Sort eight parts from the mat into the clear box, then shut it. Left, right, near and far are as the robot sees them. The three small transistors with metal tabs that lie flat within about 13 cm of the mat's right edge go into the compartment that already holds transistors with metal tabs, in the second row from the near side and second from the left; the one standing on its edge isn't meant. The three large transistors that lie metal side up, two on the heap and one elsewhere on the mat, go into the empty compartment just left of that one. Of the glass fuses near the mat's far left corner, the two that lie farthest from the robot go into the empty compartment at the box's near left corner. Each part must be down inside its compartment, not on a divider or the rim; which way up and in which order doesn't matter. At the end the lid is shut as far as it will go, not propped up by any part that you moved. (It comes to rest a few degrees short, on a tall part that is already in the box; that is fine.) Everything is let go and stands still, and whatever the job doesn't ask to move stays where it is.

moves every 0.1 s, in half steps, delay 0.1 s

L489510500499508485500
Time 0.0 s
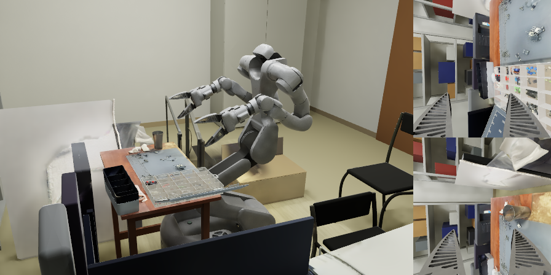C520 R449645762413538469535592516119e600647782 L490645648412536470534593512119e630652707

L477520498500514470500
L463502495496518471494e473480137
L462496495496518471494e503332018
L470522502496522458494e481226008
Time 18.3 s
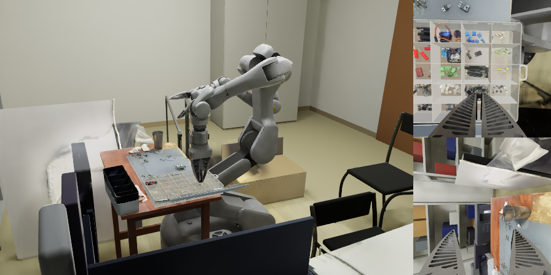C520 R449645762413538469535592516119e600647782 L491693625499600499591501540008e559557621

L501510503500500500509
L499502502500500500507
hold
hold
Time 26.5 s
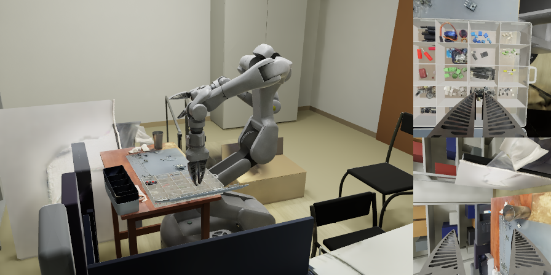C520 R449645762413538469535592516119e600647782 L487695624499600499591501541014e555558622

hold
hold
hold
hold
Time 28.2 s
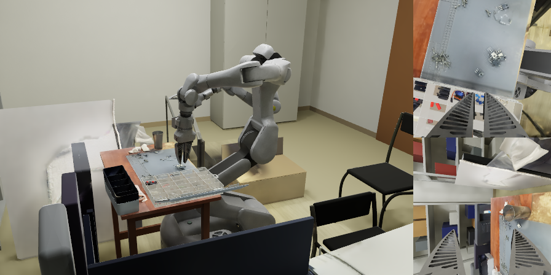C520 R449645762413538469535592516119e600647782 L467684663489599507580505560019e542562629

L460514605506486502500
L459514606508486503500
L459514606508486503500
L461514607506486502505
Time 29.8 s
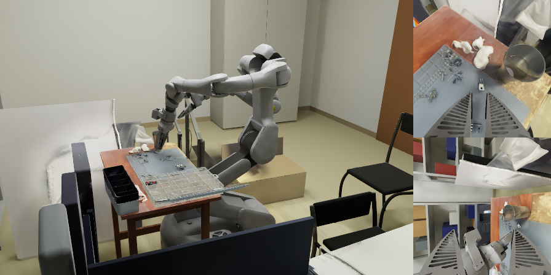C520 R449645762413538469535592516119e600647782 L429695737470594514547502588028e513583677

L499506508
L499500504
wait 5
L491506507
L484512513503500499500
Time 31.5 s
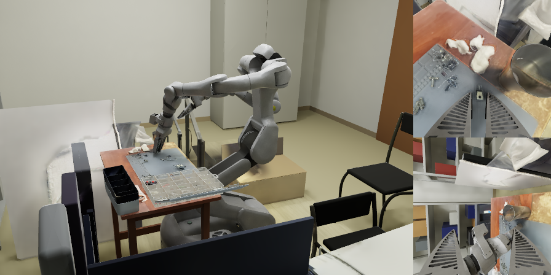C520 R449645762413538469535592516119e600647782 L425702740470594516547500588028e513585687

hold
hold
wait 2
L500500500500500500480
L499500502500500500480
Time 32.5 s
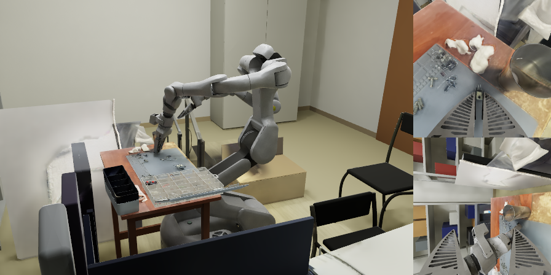C520 R449645762413538469535592516119e600647782 L425703740470594516547500588014e513585687

L500500500500500500504
hold
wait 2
L504474499
L508448496498504499500
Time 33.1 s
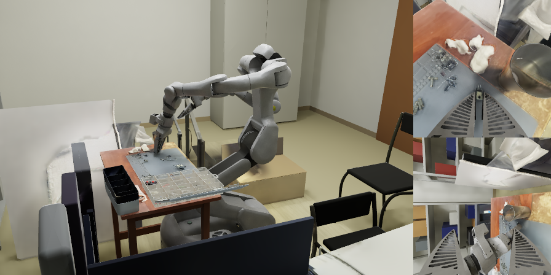C520 R449645762413538469535592516119e600647782 L426702740470594516547500588014e513584686

L512420479495510496500
L513402464493516495500
L526428433493516495500
L540462402491516497500
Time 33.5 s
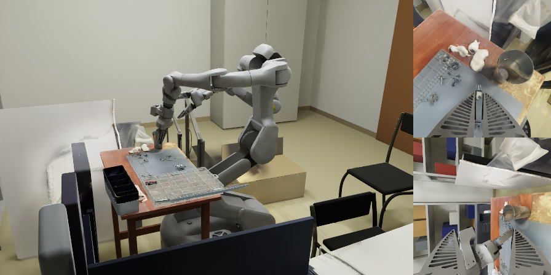C520 R449645762413538469535592516119e600647782 L430688736474595516554501584014e513576680

L551488384491514495500
L551494382493514495500
L553496383493514495500e531460414
L554496386493514495500e536452426
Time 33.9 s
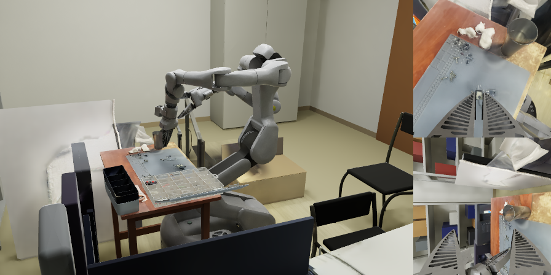C520 R449645762413538469535592516119e600647782 L441687716480597514563502577013e517571662

L542484390494512498500
L544486390495512496500
L549490390493514495500
L550490393493514495500
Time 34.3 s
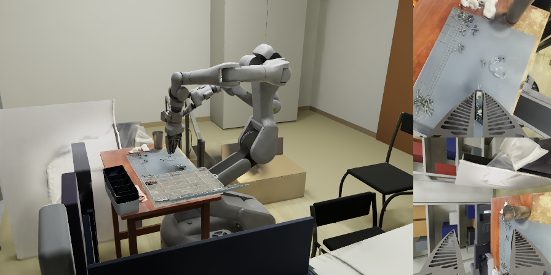C520 R449645762413538469535592516119e600647782 L452687694485598511571503570013e525564648

L549490394495514496500
L549490394494514498500
L548488396494512498500
L548488398495512496500
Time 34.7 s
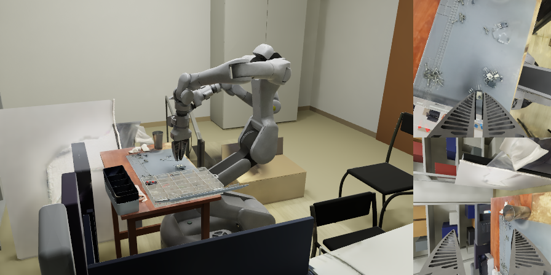C520 R449645762413538469535592516119e600647782 L464687673490599507579503562013e534558637

L546488396495514496500
L546486397496514499500
L545486399496514499500
L545488399495514496500
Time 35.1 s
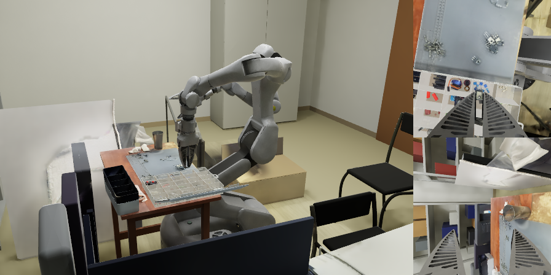C520 R449645762413538469535592516119e600647782 L475687651495600504585502553013e545554630

L545488399495514496500e561504461
L545488399494512498500e566512460
L552498404497510497500
L548496409499510497500
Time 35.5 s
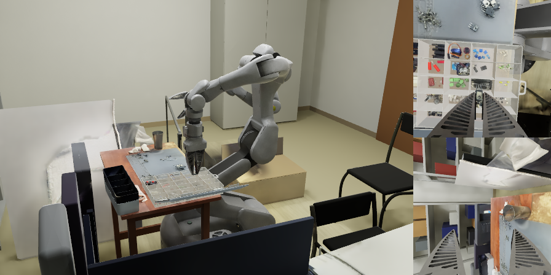C520 R449645762413538469535592516119e600647782 L486686630499600500590501544013e556555623

L534496419
L530504430
L518522457
L506536479
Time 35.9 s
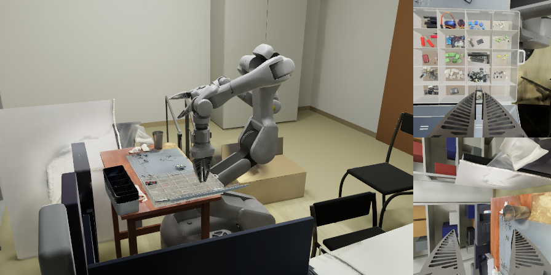C520 R449645762413538469535592516119e600647782 L494688615500600500591501540013e564556619

L503540492
L503538497
L500536500
L499536502
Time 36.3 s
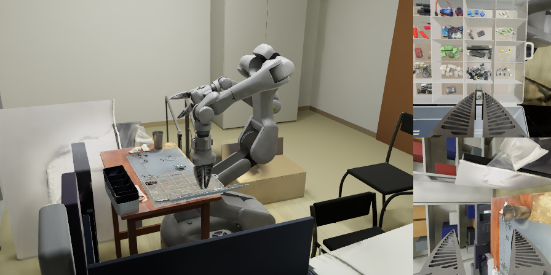C520 R449645762413538469535592516119e600647782 L494695613499600499591501541013e563560618

L499522502500500500514
L499506502500498500509
L496498501500498500505
hold
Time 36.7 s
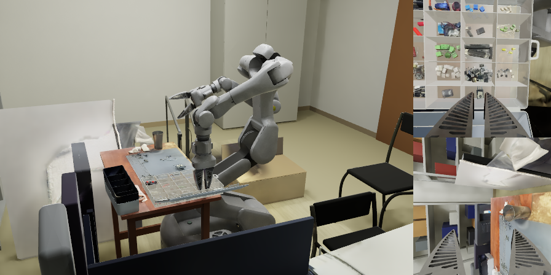C520 R449645762413538469535592516119e600647782 L494699614499600500591501541022e562561618

hold
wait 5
L500466500
L502430501
L479428533504488501500
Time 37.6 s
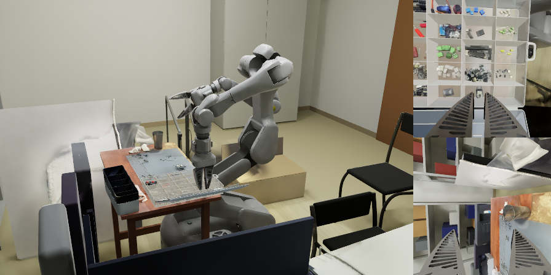C520 R449645762413538469535592516119e600647782 L495695614500600500591500541022e562560619

L461442567508476503500
L455472590511470500500
L454498598513468498500
L457512599514468497500e448528513
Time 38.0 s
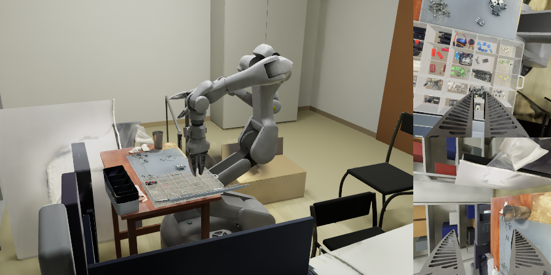C520 R449645762413538469535592516119e600647782 L486685629498600508582497557022e559556621

L459512600513466494500e451536512
L468520601513464492500
L468522601513466494500
L464518600515466495500
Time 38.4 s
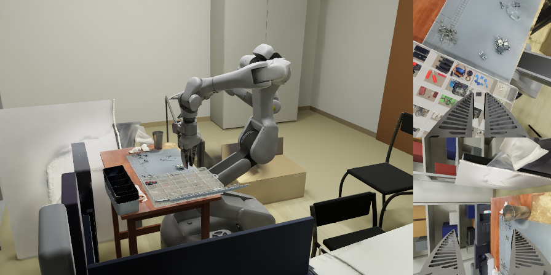C520 R449645762413538469535592516119e600647782 L475684651496598518565489575022e549562624

L462516599515466495500
L462516599512466496500
L461518601512466496500
L468538588513466494500
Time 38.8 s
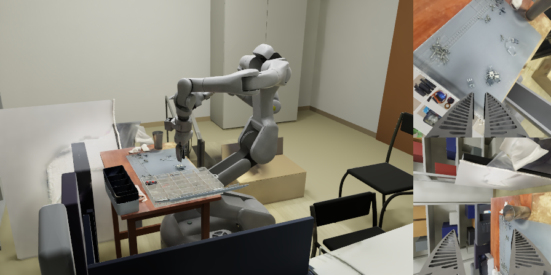C520 R449645762413538469535592516119e600647782 L465685672491596527544479587022e541569628

L470552576515466495500e469534521
L478552547509476499500e480520514
L481540518504486501500
L488520509
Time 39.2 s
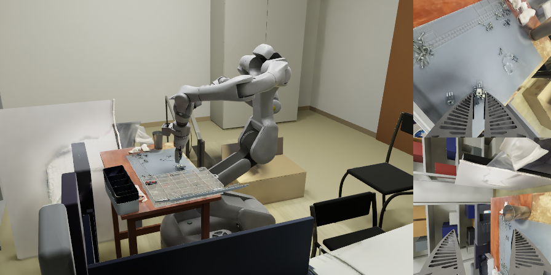C520 R449645762413538469535592516119e600647782 L460693685488594533525470592022e536576631

L497510501
hold
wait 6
L492510504
L487518506497500501500
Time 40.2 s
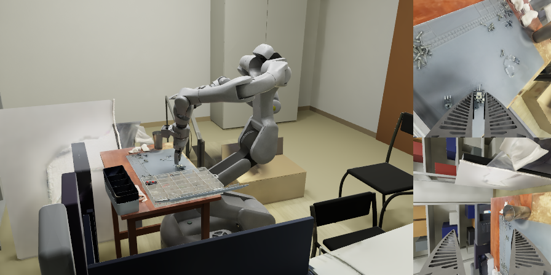C520 R449645762413538469535592516119e600647782 L459695686487593534523470592022e535577632

L491522507
L495520507
L498520506
L497518508e489496513
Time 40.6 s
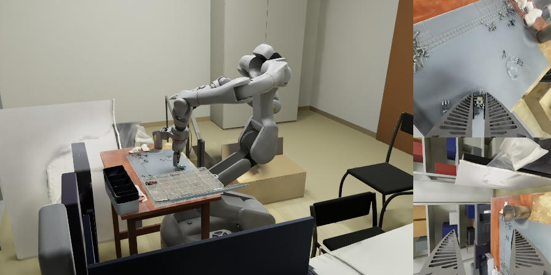C520 R449645762413538469535592516119e600647782 L457699687487594533523471593022e534579633

L499512504e490492509
L490492503
L495494502
L497496501
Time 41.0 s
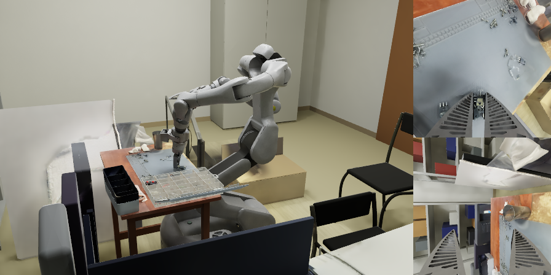C520 R449645762413538469535592516119e600647782 L458701688487594533523471593022e532578634

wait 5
L500500500500502500487
L500500500500502500487
L501502498500500500495
L501502498500500500495
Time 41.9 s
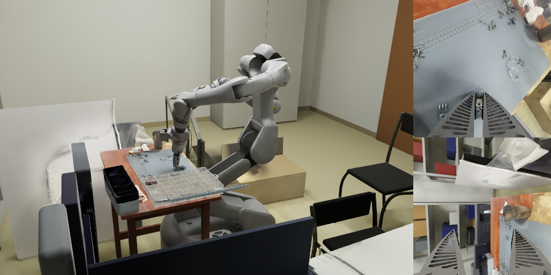C520 R449645762413538469535592516119e600647782 L457701688487594533524471593014e532578635

L501502498500500500495
L502476494500500500504
L505452491
L500462494
L497484497
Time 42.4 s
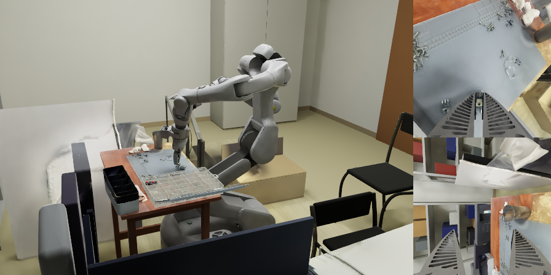C520 R449645762413538469535592516119e600647782 L458696687487594533524471593014e534576634

L498496499
hold
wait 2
L503466492496514501500
L507436486489526500500
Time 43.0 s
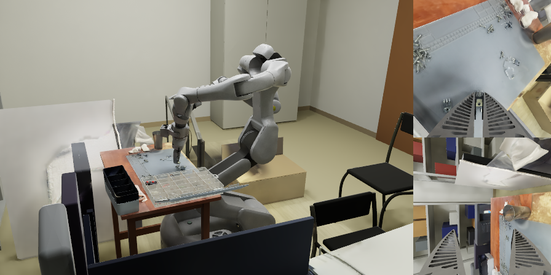C520 R449645762413538469535592516119e600647782 L458694686488594533526471592014e534574633

L519440454484536503500
L535462421482542502500
L549482405485540501500e531448486
L551490401485536501500e537450481
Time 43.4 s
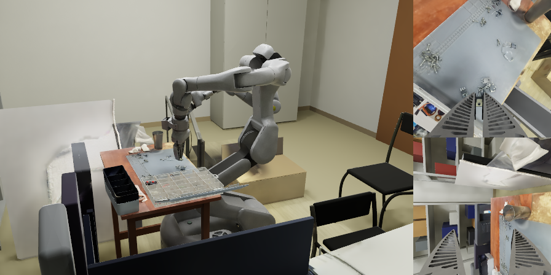C520 R449645762413538469535592516119e600647782 L465687674495597524549481585014e536566633

L537484403485538505500
L539488404488538504500
L543490405488538504500
L541490404485538505500
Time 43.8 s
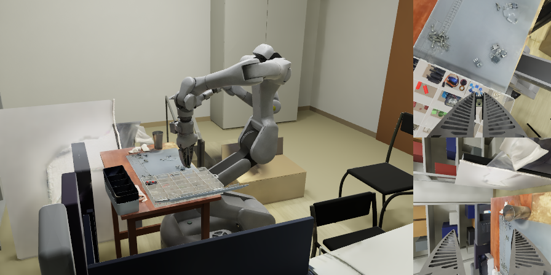C520 R449645762413538469535592516119e600647782 L475686653500599513571491570014e544558629

L541490406486538503500
L541490404488538504500e564496466
L540492408490532505500e569504463
L548500415491526501500
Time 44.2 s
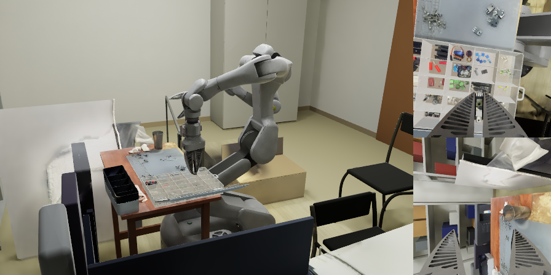C520 R449645762413538469535592516119e600647782 L484685632500600502587499549014e554555624

L540502425496514501500
L530504436
L518522457
L509538480
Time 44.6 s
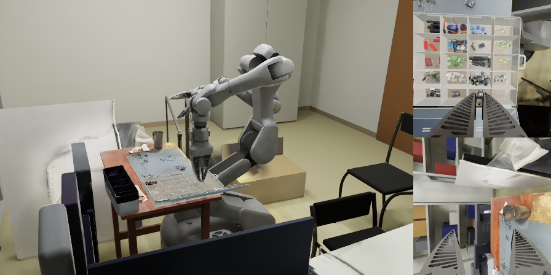C520 R449645762413538469535592516119e600647782 L492687617499600499591501541014e563557619

L506544494
L506544500
L505542504
L502540505
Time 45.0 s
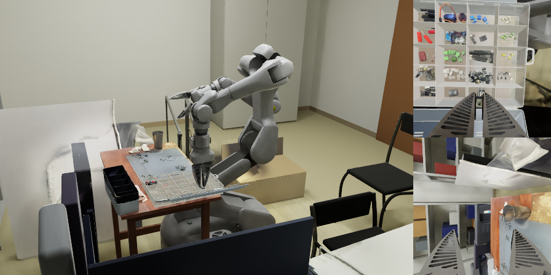C520 R449645762413538469535592516119e600647782 L493694615499600499591501542014e563560619

L502524505503502499514
L502510505503502499509
L503504503500502500505
L503502503
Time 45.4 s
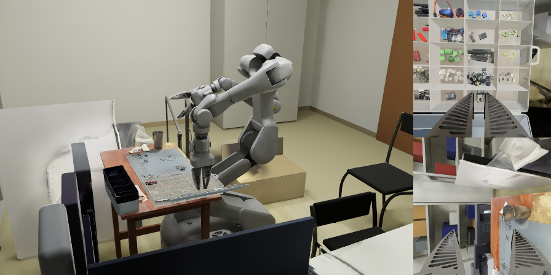C520 R449645762413538469535592516119e600647782 L493698615499600499591501541022e561562619

hold
hold
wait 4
L499464502
L499428504
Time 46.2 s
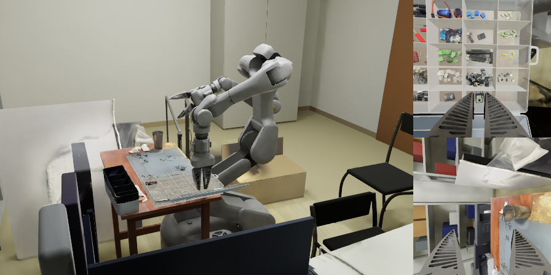C520 R449645762413538469535592516119e600647782 L493697616500600499591501541022e561561619

L481432542500510500500
L467452579499520502500
L462478610502526501500
L463494614502526501500
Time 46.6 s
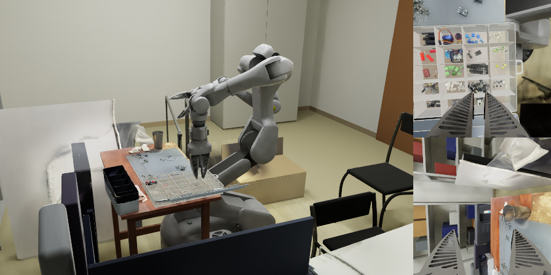C520 R449645762413538469535592516119e600647782 L489686626499600499595501532022e561555621

L466506617501528498500
L470508619499528497500
L470508619499528497500e437512532
L470508619501528498500e438518535
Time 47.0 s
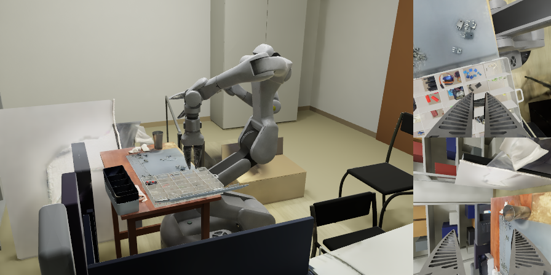C520 R449645762413538469535592516119e600647782 L481685649498600499599502514022e549553627

L477516617501528496500
L474512618501528496500
L469510621501528498505
L471510621501528498505
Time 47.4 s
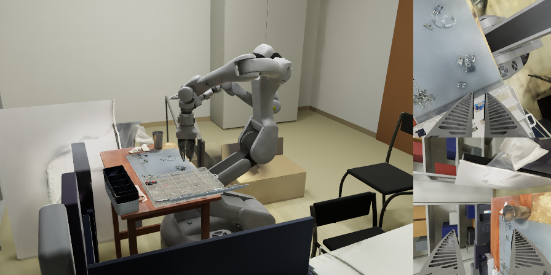C520 R449645762413538469535592516119e600647782 L473686672498600500600502495023e537556636

L476532606501530498505
L482556589501532498500
L493558553501522498500
L504550525501512496500
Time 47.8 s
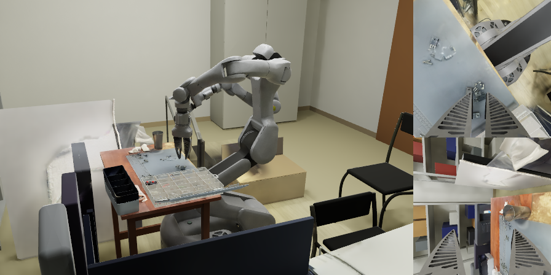C520 R449645762413538469535592516119e600647782 L468692690498600500597502476027e527559647

L504530506
L504514506
L502504505
L503504503
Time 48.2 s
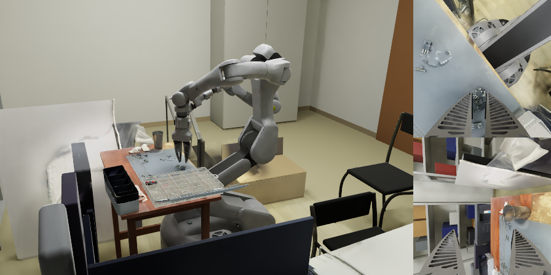C520 R449645762413538469535592516119e600647782 L468697691499600500596501473027e524563649

L503504503
L501502503
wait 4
L506510502
L511518506497500501500
L509522503
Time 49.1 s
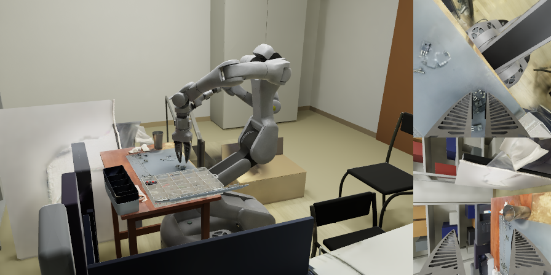C520 R449645762413538469535592516119e600647782 L469698692499600500596501472027e524564649

L504520501
L501518498
L499514497
L499510497
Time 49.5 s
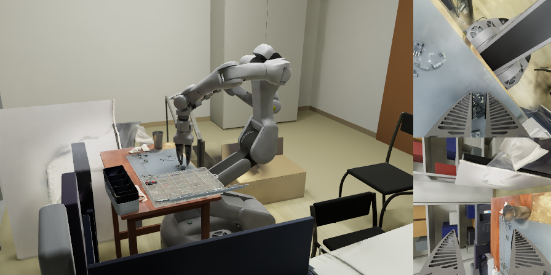C520 R449645762413538469535592516119e600647782 L470702692499600500596501472027e523565650

L498508499
L498508499
L500508500
L500506500
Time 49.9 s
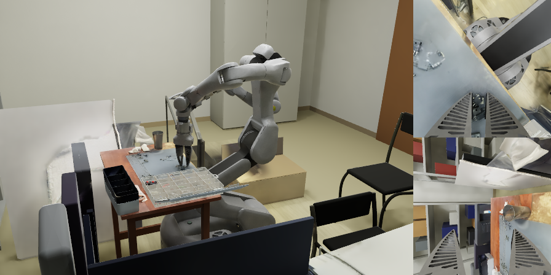C520 R449645762413538469535592516119e600647782 L470703692499600500596501472027e523566650

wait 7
L501502498
L501500498
hold
hold
L500500500500500500484
L500500500500500500484
L503500499500500500492
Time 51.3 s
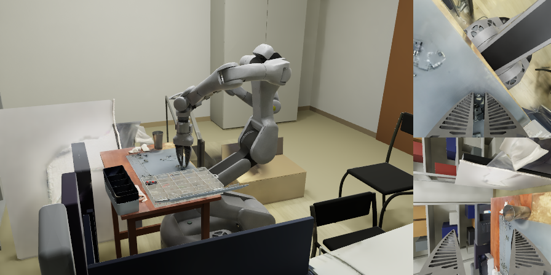C520 R449645762413538469535592516119e600647782 L469703692498600500596502472019e523567650

L503500499500500500494
L503500499500498500494
L501500498500498500494
L501474498500500500504
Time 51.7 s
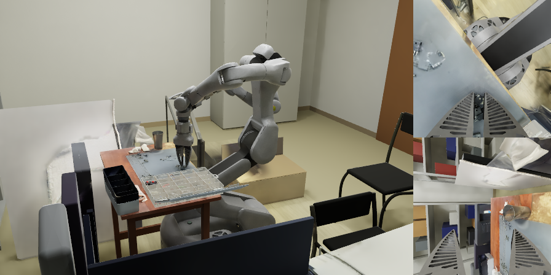C520 R449645762413538469535592516119e600647782 L469703692498600500596502472018e523566650

L501450498
L496460499
L494482500
L498494499
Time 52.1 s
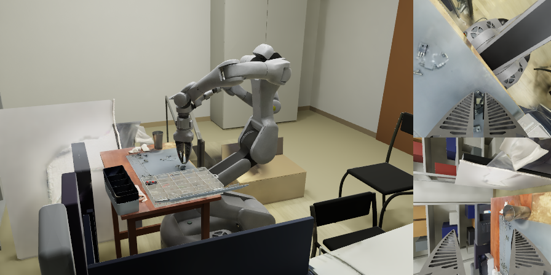C520 R449645762413538469535592516119e600647782 L470698692498600500596501472018e524563649

L498496499
L498496499
L498496499
hold
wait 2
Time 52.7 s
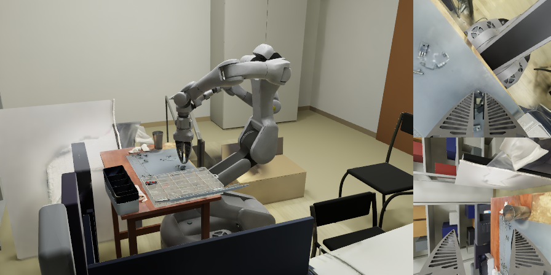C520 R449645762413538469535592516119e600647782 L470697692498600500596502472018e525562649

hold
L501466496501490498500
L503434491501480498500
L510436450499472502500
L523456415499468502500
L528478393499468502500
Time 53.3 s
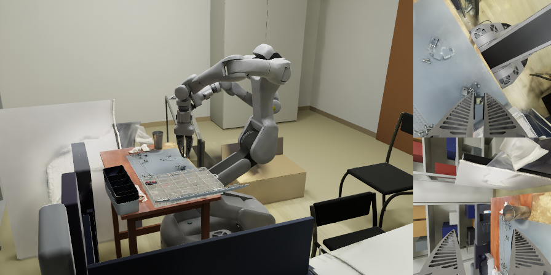C520 R449645762413538469535592516119e600647782 L472687687499600500599501486018e529557644

L528492387499470502500
L533498386500470500500
L532498388500472500500e568512437
L530498388501472503500e570514442
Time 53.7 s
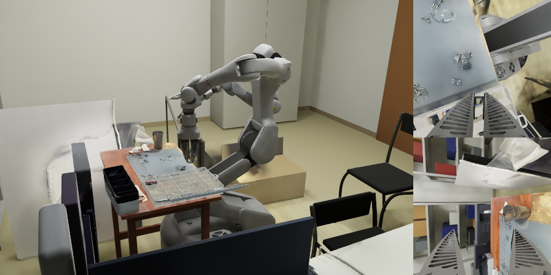C520 R449645762413538469535592516119e600647782 L478685665499600499600501507018e541555632

L536502390502470501500
L534500389500470500500
L530498389499472502500
L530498389499472502500
